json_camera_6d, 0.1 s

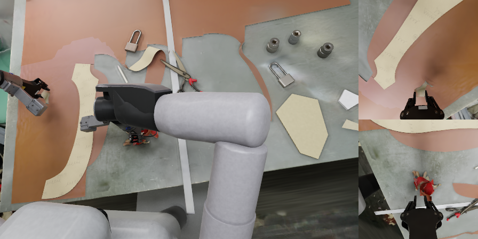R -129 45 817, 13 28 95, 4 -96 28, 25. L -537 -107 956, 13 9 99, -65 76 1, 28. Camera 852, -13 -28 -95
{"right": {"position": [-0.129, 0.045, 0.817], "rotation": [-0.991, 0.001, 0.133, 0.036, -0.960, 0.276], "gripper": 0.025}, "left": {"position": [-0.537, -0.107, 0.956], "rotation": [0.746, 0.648, -0.156, -0.654, 0.756, 0.014], "gripper": 0.028}}

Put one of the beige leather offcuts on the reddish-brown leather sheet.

{"right": {"position": [-0.132, 0.044, 0.820], "rotation": [-0.988, -0.046, 0.147, 0.085, -0.960, 0.268], "gripper": 0.024}, "left": {"position": [-0.537, -0.108, 0.953], "rotation": [0.745, 0.648, -0.156, -0.654, 0.756, 0.015], "gripper": 0.043}}
